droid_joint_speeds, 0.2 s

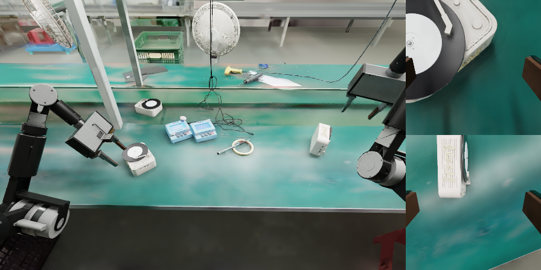R joints 166 -81 -74 -79 -21 136 -4, 671 -531 248, 25 -8 -96, -45 -89 -4, 74. L joints -129 -86 104 -98 -52 120 53, 614 316 89, -5 -52 -86, -100 9 0, 74. Torso joints 489. Base. Head 0 43. Camera 130 0 637, 74 0 -68, 0 -100 0

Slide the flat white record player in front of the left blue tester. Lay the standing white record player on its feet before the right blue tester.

[0.00, 0.00, 0.00, 0.00, 0.00, 0.00, 0.00, 0.00, 0.00, 0.00, 0.00, 0.00, 0.00, 0.00, 0.00, 0.00, 0.000, 0.046, 0.019, -0.01, 0.00, 0.00]
